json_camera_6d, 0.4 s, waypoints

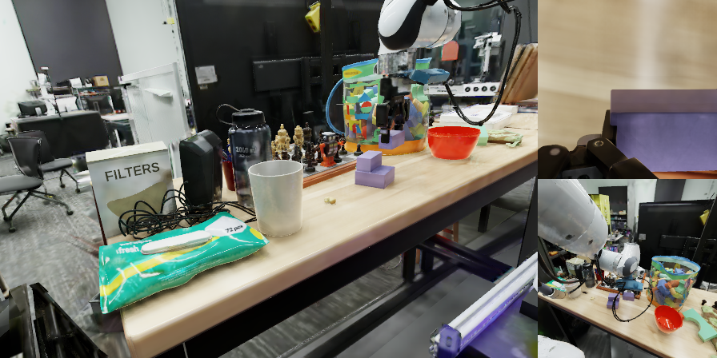R 334 -109 795, 8 95 32, -72 27 -64, 72. Camera 271, -8 -94 -32
{"arm": {"position": [0.334, -0.109, 0.795], "rotation": [0.687, 0.180, -0.704, -0.723, 0.270, -0.636], "gripper": 0.072}}

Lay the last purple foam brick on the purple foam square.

{"arm": {"position": [0.312, -0.108, 0.744], "rotation": [0.728, 0.153, -0.668, -0.681, 0.273, -0.679], "gripper": 0.032}}
